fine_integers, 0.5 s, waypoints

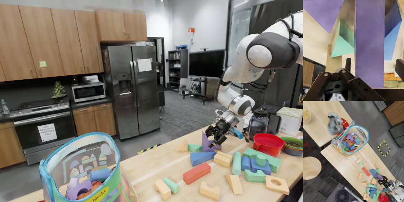R 498 -39 82, 33 63 -70, -88 47 1, 73. Camera 59 635 585, 79 -55 -28, -59 -81 -7
49812,-3852,8223,-12322,20724,5283,7258

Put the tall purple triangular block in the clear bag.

50492,-4536,7051,-12363,20795,5139,7199
